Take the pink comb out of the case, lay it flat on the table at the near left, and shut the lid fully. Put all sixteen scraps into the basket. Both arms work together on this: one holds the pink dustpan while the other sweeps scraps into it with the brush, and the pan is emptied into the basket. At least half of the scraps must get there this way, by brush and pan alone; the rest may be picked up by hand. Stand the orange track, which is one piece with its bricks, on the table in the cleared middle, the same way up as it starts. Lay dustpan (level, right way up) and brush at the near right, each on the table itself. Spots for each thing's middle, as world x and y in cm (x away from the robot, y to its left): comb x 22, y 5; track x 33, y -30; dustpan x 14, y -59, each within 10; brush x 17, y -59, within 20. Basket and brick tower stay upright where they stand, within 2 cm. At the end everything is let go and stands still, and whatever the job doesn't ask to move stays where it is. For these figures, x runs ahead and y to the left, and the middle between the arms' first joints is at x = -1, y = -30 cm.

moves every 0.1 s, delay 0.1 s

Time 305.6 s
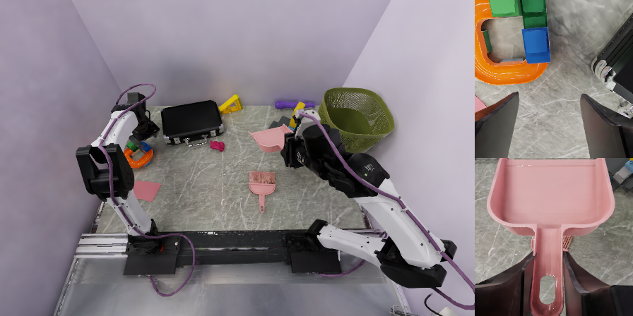C559 R540634339473554580595504530026 L400686383465588531563497578066

R509537470491523496490 L482503508496497497500
R515542474492526494490 L481504507496497497500
R517544476493527493490 L482505507496498497500
R521546479496526493490 L490506504497499498500
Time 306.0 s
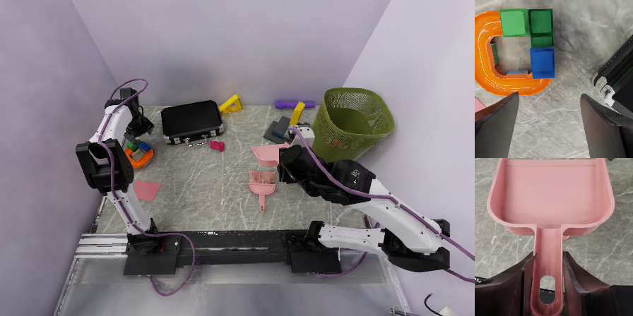C559 R537643329484562577599505516026 L393685387465590528559498581066

R526546485500526493490 L497506501497501498500
R530547488502526493490 L503506499497502498500
R526532494504520494490 L505504500498502499500
R527530500507518494490 L505504502
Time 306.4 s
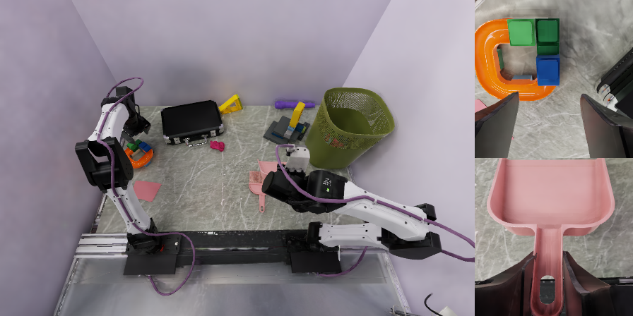C559 R541657322501567575600502497026 L391685387466590526558499582066

R530531506510516494490 L504505501
R535538508511516492490 L504505502
R529526507510512494490 L504503502
R526521511512511497490 L503502502
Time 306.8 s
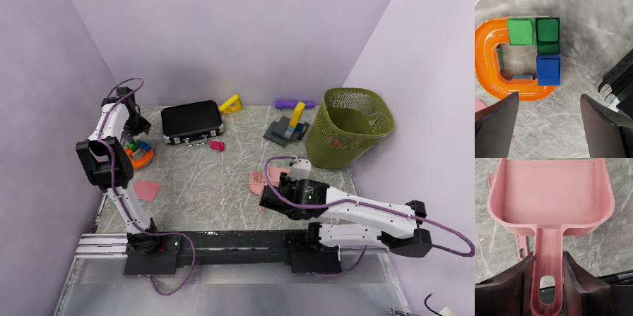C559 R547669321516564575598496483026 L391686387466591525558500581066

R526521515514510497490 L503500502
R532530517515510495490
R527521515513509495490
R525521516514508496490
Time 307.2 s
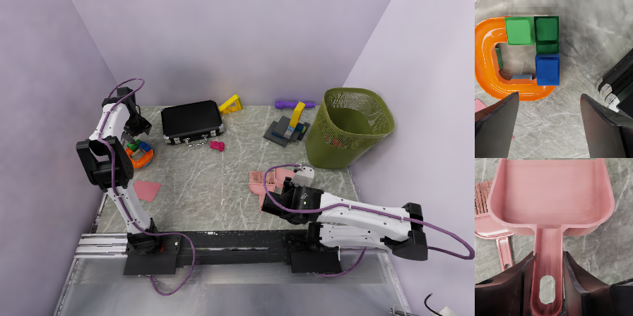C559 R554678323523559577597496474026 L391687387467591525559500581066

R524521516515508496490
R528528516515509494490
R525529514513508494490
R518525513512506496490
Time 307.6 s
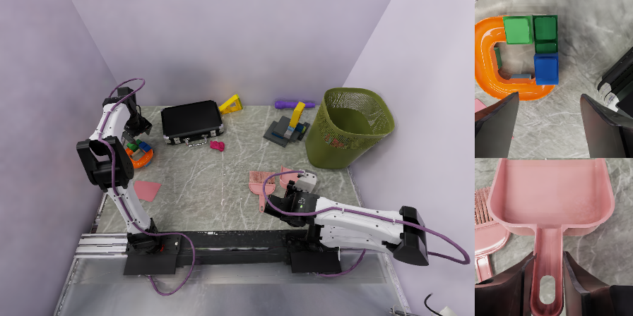C559 R559688325529553579594497467026 L392687387467591525559500581066

R513519511510504496490
R510516509508503496490
R509513508507502495490
R510513506506501494490
